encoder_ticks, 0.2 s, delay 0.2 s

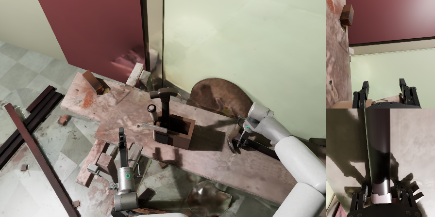R joints 103 44 -132 -66 -132 -37 -57, 495 -368 9, 0 1 -100, -87 50 0, 55. L joints 5 20 34 -125 -86 -44 25, 475 143 168, 100 9 2, -1 -1 100, 61. Camera 48 10 1171, 47 -3 -88, -4 -100 1
3219,2547,548,1300,549,1630,1404,55,2103,2279,2433,626,1068,1549,2330,61

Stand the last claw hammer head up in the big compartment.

3219,2546,549,1302,549,1636,1403,15,2103,2279,2433,626,1068,1549,2330,62
